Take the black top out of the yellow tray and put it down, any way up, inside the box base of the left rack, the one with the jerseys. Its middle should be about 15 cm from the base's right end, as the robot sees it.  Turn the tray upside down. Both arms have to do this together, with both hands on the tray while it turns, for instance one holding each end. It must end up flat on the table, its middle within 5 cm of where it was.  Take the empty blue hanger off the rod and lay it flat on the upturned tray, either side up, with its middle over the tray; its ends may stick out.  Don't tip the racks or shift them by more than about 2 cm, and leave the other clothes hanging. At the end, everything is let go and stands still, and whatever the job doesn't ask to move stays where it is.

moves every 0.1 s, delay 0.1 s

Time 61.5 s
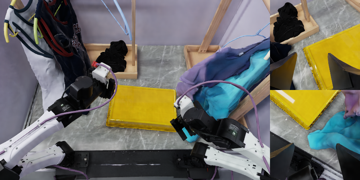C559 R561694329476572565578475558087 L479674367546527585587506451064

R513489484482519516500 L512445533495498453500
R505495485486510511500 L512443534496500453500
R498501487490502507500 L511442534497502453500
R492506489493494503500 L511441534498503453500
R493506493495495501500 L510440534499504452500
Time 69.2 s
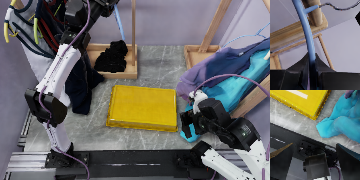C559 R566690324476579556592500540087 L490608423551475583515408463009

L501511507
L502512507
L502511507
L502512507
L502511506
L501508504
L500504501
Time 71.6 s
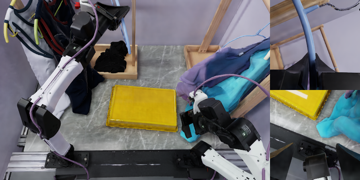C559 R566690324476579556592500540087 L497613409552479583517408466009

L495538452519501526491
L494546455520502529491
L495549453521504531491
L496548452521506531491
L496547452522506531491
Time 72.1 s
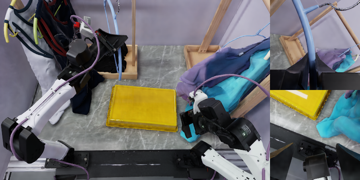C559 R566690324476579556592500540087 L495634389560485579544424452009

L496548453521506532491
L496551454521506532491
L495554455520506533491
L496560456517508534491
L497565457515509535491
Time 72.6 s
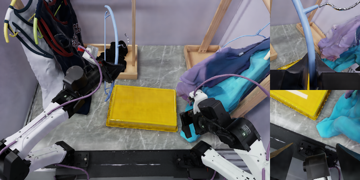C559 R566690324476579556592500540087 L493655370570494572562456435009

L500568462511513536491
L502572465506516537491
L504569473502518537491
L505568475498521537491
L507565479494522536491
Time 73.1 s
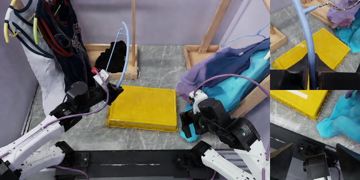C559 R566690324476579556592500540087 L492676356578515560562489422009

L508563482491523535491
L510551486489524533491
L511538489490525530491
L511531492489525528491
L511532492488525527491
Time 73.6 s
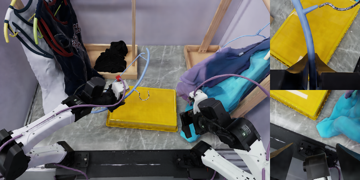C559 R566690324476579556592500540087 L495698353575554537544501410009

L510533491487523526491
L509532491488522525491
L511531493489520521491
L514531497491519518491
L512536498493513512491
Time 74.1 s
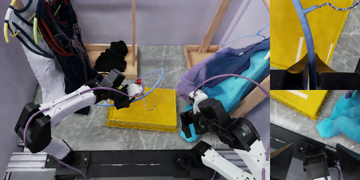C559 R566690324476579556592500540087 L500709354562577515523500403009

L510540498495509507491
L502534493496505504491
L499529492496503503491
L497521491496503502491
L498515492496502502491
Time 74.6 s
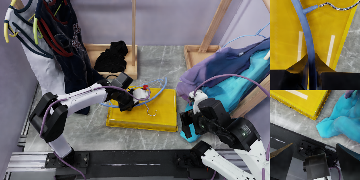C559 R566690324476579556592500540087 L503722355556583507514498401009

L497513491495502503491
L497512490495502503491
L497512490495502503491
L497512490495502503491
L497511490495502503491
L496510490495502503491
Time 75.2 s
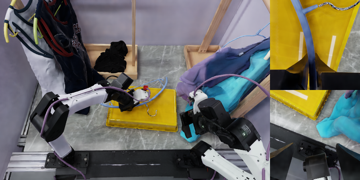C559 R566690324476579556592500540087 L503723356556583507513499401009

L496507491495501502491
L497506491495501502491
L497504491496501502491
L497504492496501502491
L497504492496501502491
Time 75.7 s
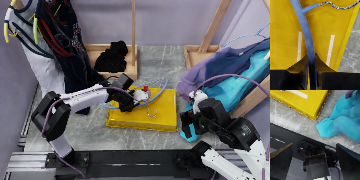C559 R566690324476579556592500540087 L503724355555583506513498401009

L497503492496500502491
L497503493496500501491
L498503494497500501491
L498503494497500501491
L498503495497500501491
L498503495497500501491
L498503495
L498503495
L498503495
L497503496
L497503496
L497503496
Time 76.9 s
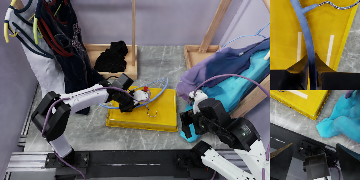C559 R566690324476579556592500540087 L503724355556583504512497401009

L497503496
L497503497
L497503497
L497503497
L497503497
L497503497
L497503498
L497503498
L497503498
L497503498499499502526
L497503498499499502526
L497503499499499502523
L496504508503497502500
L496504510503497502500
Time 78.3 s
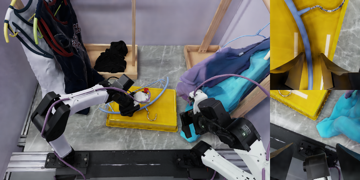C559 R566690324476579556592500540087 L503724351556583499509492401034

L496504510503497502500
L496504510503497502500
L493487510503497502500
L491470510503497502500
L487452510503497502505
L489435515506497500505
L492418523511497495525
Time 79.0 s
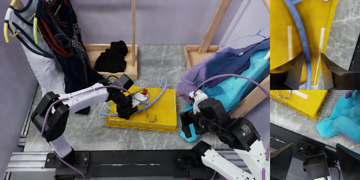C559 R566690324476579556592500540087 L499722346548587491510484402037

L498427528515498491522
L494424528516498490516
L490421527516499490526
L495431528516499490525
L493424528517499489518
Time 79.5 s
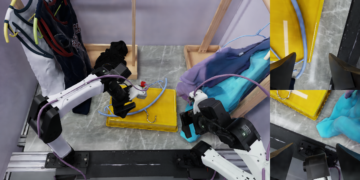C559 R566690324476579556592500540087 L494705346546588489512481403076

L495442524517499491500
L499451525517499491500
L502464526517499491500
L504468527518499490500
L506468529519499489500
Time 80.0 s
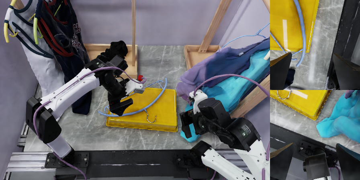C559 R566690324476579556592500540087 L491696345545588487512479403086

L508468531519499489500
L508469530519499489500
L509476526516499491500
L508487519512499494500
L506497514507499498500
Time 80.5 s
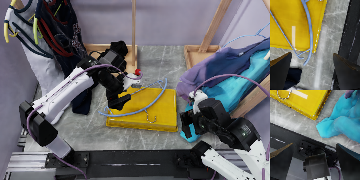C559 R566690324476579556592500540087 L492688350553585497511490401086

L505502510504499499500
L503503506
L502504503
L501505500
L500505498
